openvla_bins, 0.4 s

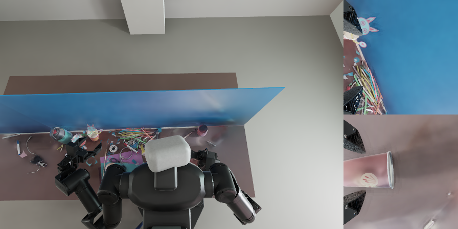R 177 324 1321, -14 34 93, 18 -92 36, 72. L -470 152 1170, 29 -51 81, 93 34 -12, 92. Camera 1380, -1 -36 -93

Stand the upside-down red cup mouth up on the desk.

127 128 129 125 141 121 174 128 128 128 128 128 128 255
